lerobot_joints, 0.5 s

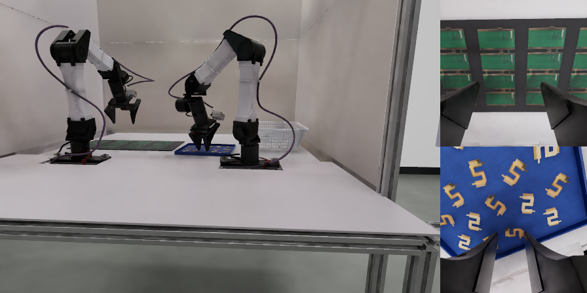R joints 60 87 49 -53 25 91, 152 -123 29, 35 -22 -91, -52 -86 1, 38. L joints -3 83 62 -38 -1 -1, 334 289 118, 52 -1 -86, -2 -100 0, 94. Camera -890 -273 226, 98 8 -18, 8 -100 0
{"right_j1.pos": 59.5, "right_j2.pos": 87.0, "right_j3.pos": 49.1, "right_j4.pos": -53.1, "right_j5.pos": 25.0, "right_j6.pos": 91.4, "right_grip.pos": 40, "left_j1.pos": -3.2, "left_j2.pos": 82.8, "left_j3.pos": 62.5, "left_j4.pos": -38.2, "left_j5.pos": -1.0, "left_j6.pos": -1.5, "left_grip.pos": 99}

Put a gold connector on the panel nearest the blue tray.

{"right_j1.pos": 59.6, "right_j2.pos": 86.7, "right_j3.pos": 47.2, "right_j4.pos": -51.9, "right_j5.pos": 24.8, "right_j6.pos": 91.3, "right_grip.pos": 40, "left_j1.pos": -3.2, "left_j2.pos": 82.8, "left_j3.pos": 62.5, "left_j4.pos": -38.2, "left_j5.pos": -1.0, "left_j6.pos": -1.5, "left_grip.pos": 100}
